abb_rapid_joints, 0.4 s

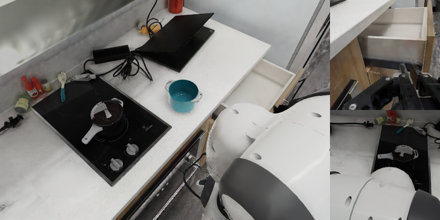R joints 9 20 -23 -161 -122 112 10, 319 -293 -27, 31 -91 -27, -95 -29 -9, 12. Camera 232 193 767, 39 -46 -80, -76 -65 0
MoveAbsJ [9.3,20.5,-22.7,-161.4,-122.5,112.2,10.4], vmax, fine, tool0;
g_MoveTo 12.0;

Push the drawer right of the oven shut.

MoveAbsJ [5.4,30.4,-25.4,-159.6,-131.6,107.9,21.3], vmax, fine, tool0;
g_MoveTo 7.0;
